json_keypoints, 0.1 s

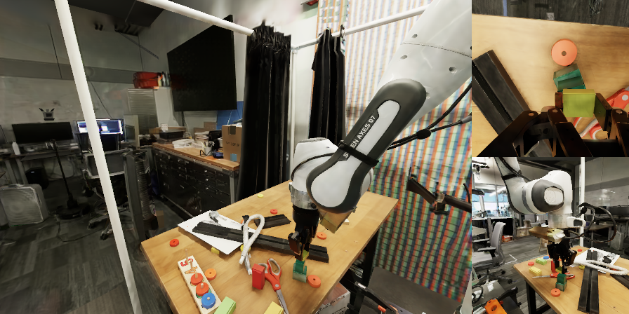R 356 15 89, 1 0 -100, -4 100 0, 33. Camera 114 478 511, 73 -64 -24, -66 -75 -3
{"arm": {"points": [355.1, 14.9, 209.3, 357.0, -11.5, 89.3, 355.1, 41.3, 89.3]}}

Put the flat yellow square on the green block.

{"arm": {"points": [358.8, 14.5, 198.5, 358.8, 4.4, 78.5, 358.0, 24.4, 78.5]}}
